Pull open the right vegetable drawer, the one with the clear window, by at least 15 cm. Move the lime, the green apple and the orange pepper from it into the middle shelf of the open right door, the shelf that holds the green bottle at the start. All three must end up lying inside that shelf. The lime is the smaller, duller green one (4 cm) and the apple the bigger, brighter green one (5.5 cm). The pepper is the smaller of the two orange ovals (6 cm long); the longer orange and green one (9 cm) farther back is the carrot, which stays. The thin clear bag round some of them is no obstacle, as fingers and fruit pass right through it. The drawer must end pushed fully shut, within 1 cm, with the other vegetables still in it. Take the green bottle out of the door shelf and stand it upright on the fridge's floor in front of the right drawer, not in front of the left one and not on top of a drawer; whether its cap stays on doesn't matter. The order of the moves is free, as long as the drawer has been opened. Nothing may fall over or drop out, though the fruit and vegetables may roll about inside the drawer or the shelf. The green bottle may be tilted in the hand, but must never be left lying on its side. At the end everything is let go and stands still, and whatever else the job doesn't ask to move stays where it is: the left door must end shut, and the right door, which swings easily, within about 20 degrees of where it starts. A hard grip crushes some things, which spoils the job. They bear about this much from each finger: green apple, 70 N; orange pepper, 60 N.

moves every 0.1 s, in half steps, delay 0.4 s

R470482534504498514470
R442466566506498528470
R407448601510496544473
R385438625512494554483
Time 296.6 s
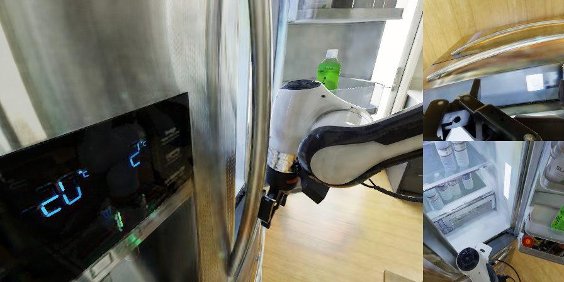C525 R535608362495599510436504423088e630503291

R371440633516492562493
R363444631518492566500
R371458615518492562500
R383468599518492556500
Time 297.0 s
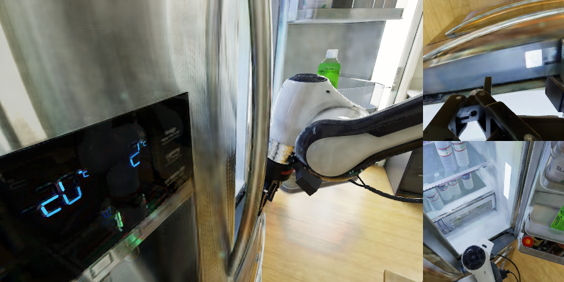C525 R525602372476596515437496423058e628503293

R416480571514494536500
R430486560514494528500
R438484554514496528500
R440484552514496528500
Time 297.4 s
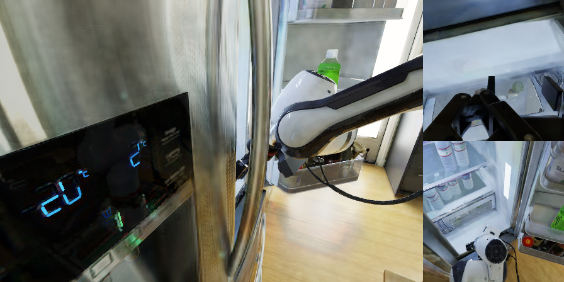C525 R506594390443579520443479420058e620504301

R444486554514496526500
R450488552514496522500
R454490550512498520500
R464492540510498514500
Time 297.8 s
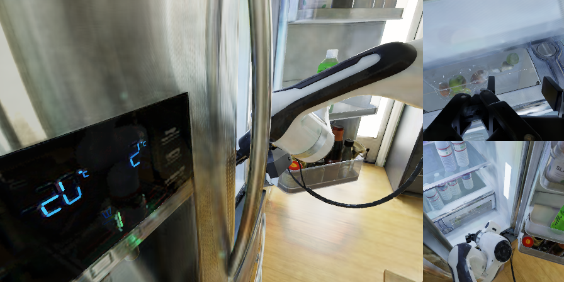C525 R499593395432570522447475419058e614505305

R472492528508498508500
R480492520506496506500
R486492514504496504500
R488490512
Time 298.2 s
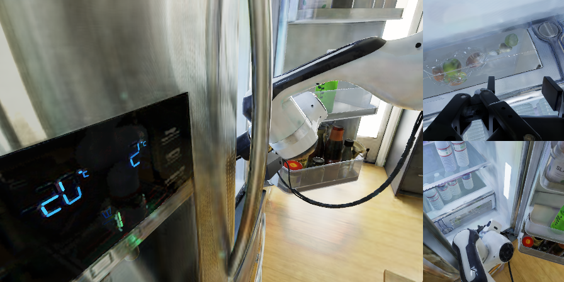C525 R494593400426562525450473418058e608506307

R490490512
R492492510
R494498506
R496502502
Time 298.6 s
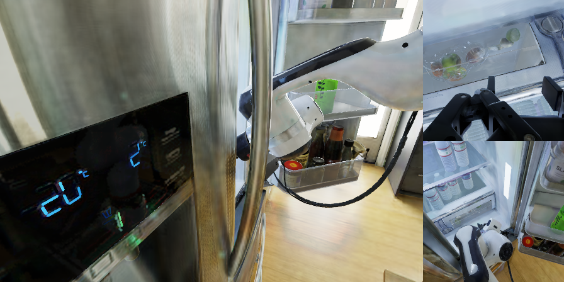C525 R492593401425561525451474417058e606507308

R498502500
hold
hold
hold
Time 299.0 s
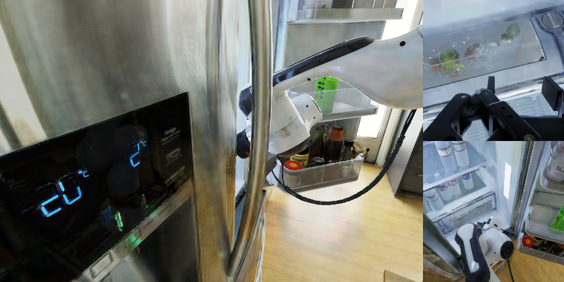C525 R491592402424560525452474416058e606507308

hold
R490508502484514516500
R480516508470526530500
R470526514456536544500
R462534524448540550500
R462534530446538552500
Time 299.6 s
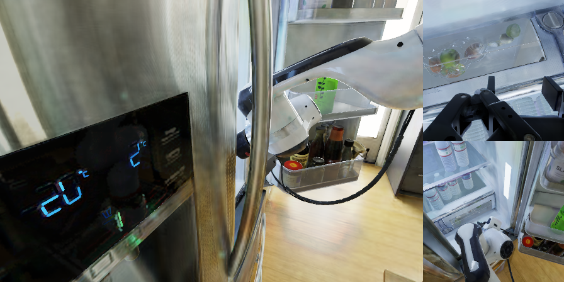C525 R490592402422557525450468419058e604508309

R462534536446536552500
R464530536446532550500
R464530534444528548500
R462528532442524548500
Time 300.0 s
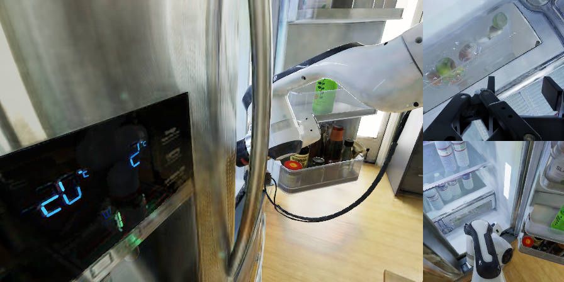C525 R485596403414543527450436442058e600510312

R460528528438522548500
R454528530438520548500
R450528530438516546500
R438526532442512542500
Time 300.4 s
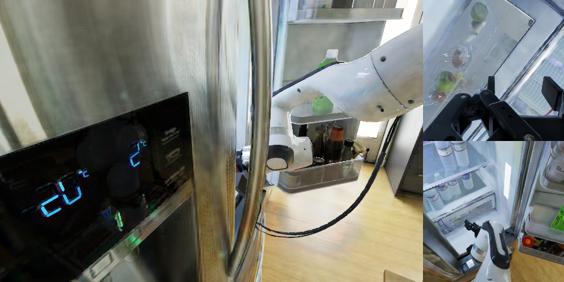C525 R480599407409529530461415464058e595513316

R426524538448508536500
R416520543462504524500
R406516547474502514500
R418510541484502504500
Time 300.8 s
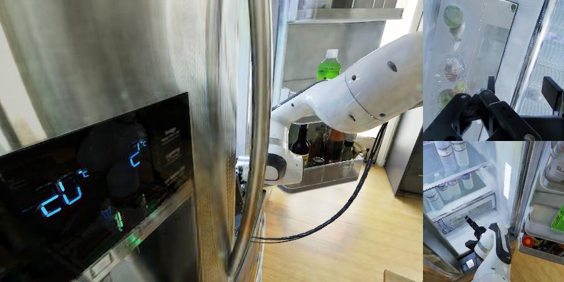C525 R474602411406514532482402491058e589518321

R432510536492502498500
R458512526494502494500
R478514516492502494500
R490514508492502494500
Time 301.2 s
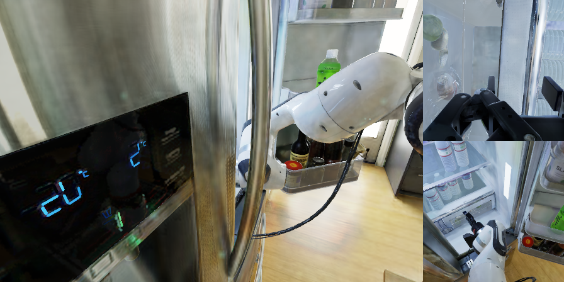C525 R462602416405508531492400502058e582525325

R496516502490502496500
R498516500490502496500
R500516498490502496500
R500512498492500496460
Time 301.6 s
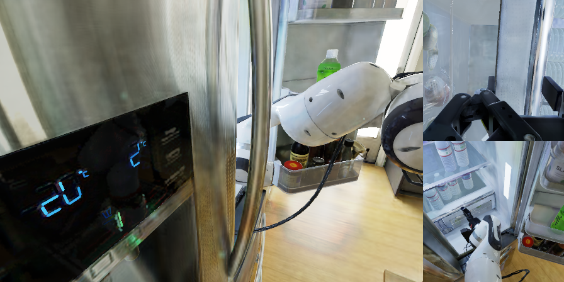C525 R457602419405508532492400500058e579529327

R500508498494500498460
R500502502496500500460
R502500502498500500460
R502500502500498500464
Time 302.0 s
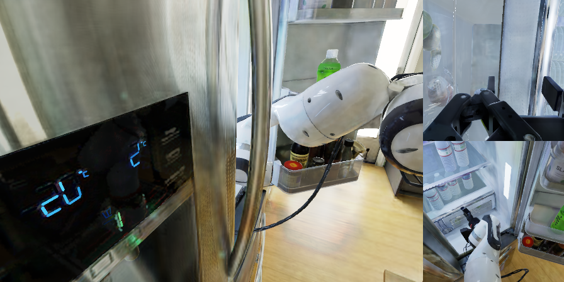C525 R457603419406510532490401503055e578529328

R502500502500500500464
R502500502500500500464
hold
hold
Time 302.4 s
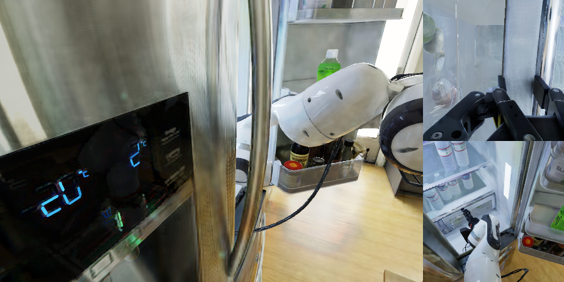C525 R456604419406511532490401505036e578529328

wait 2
R528500488
R554500476
R588500459
R622500443
R654500425
R677500415
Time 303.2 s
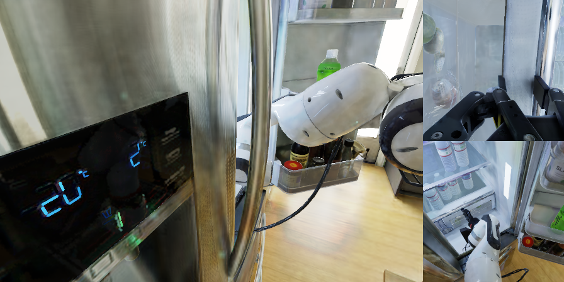C525 R457604419406511532490401505036e580528327

R689500409
R695498405
R691498409
R683498411
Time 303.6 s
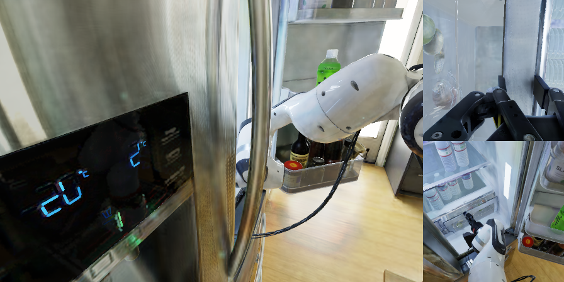C525 R468604413406511531490401506036e586522324

R664498421
R648498429
R626498441
R608498449
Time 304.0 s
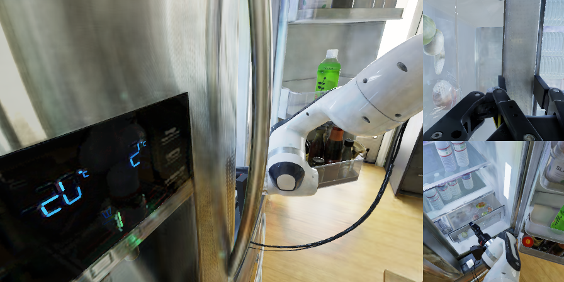C525 R489604403405511530490401506036e599513318

R582498463
R562498472
R546498480
R538496486
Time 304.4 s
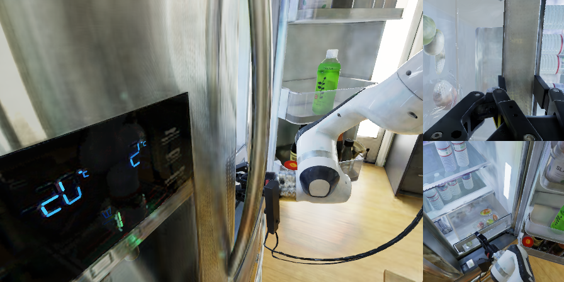C525 R503604396405512530490401506036e608508313

R534496488
R532496488
R530496488504502500518
R524496492504502500518
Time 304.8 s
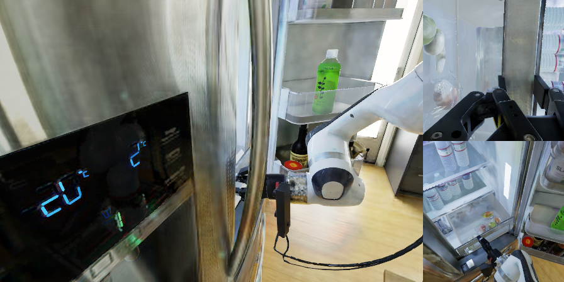C525 R507604394406512531489401506036e612506310

R516496496504502500518
R500496496502500502511
R484494492
R478496494
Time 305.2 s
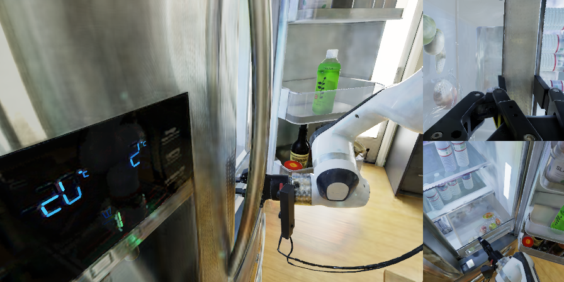C525 R511604393406512532489401506043e614506309

R480500496
R484502500
R488502504
R492504506
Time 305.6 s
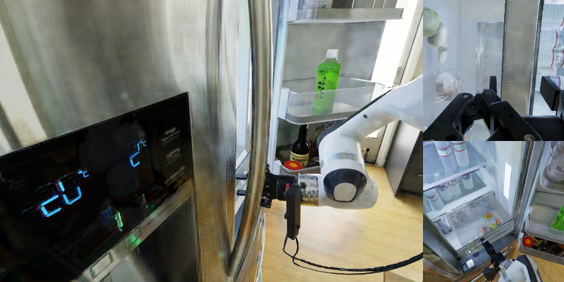C525 R513603392406511533490401504054e616505308

R494504508
R496506508
R498506506
R498506506
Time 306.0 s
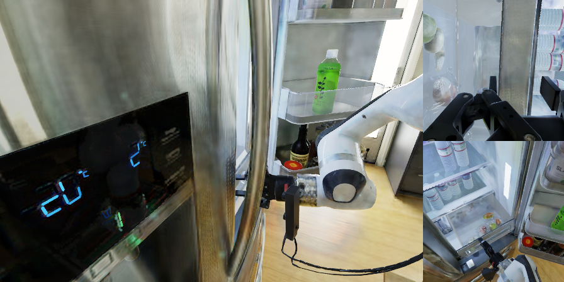C525 R512603391406511532490401504054e616505308

R500504504
hold
hold
hold
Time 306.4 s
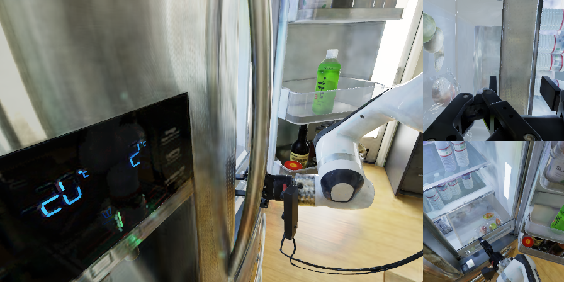C525 R511603392406511532490401504054e615505309

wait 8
R526486484500498494500
R552474470500498488500
R558448466500494470500
R556422462502490458500
R528400472502484448500
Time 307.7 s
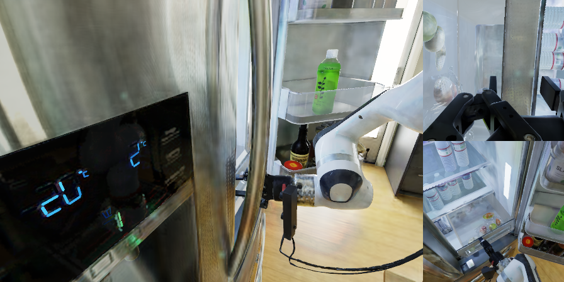C525 R511604393406511532490401505054e616505308

R502392486502482444500
R490418496504488458500
R472448506502490464500
R466482510500490466500
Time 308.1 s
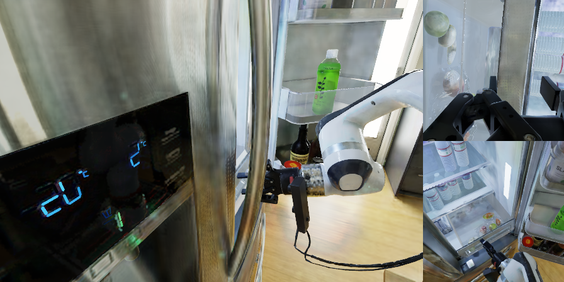C525 R518598389408529527471404505054e624504301

R464502514498488464500
R458504520498488466500
R452506524498488466500
R450508526498486466500
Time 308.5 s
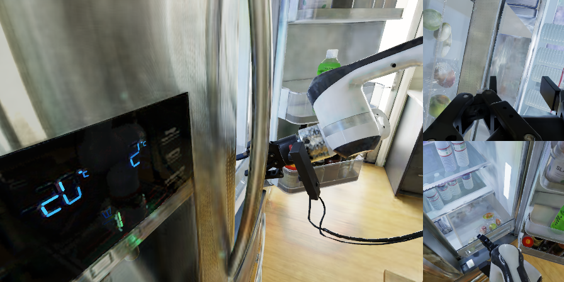C525 R516584389414547521452412500054e631503295

R444512530496482462500
R440514532494478460500
R432526538490474456500
R424536544488472452500
